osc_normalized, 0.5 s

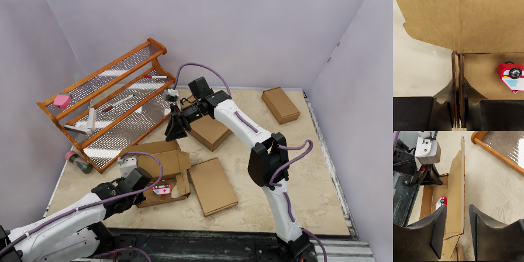R 346 110 190, -35 89 -30, 90 22 -39, 34. L 181 226 32, 56 12 -82, 23 -97 1, 7. Camera -89 -3 856, 56 1 -83, 3 -100 0

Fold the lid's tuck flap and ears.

[-0.008, 0.001, -0.011, 0.001, 0.001, 0.002, 0.20, 0.000, 0.000, 0.000, 0.000, 0.000, 0.000, 1.00]
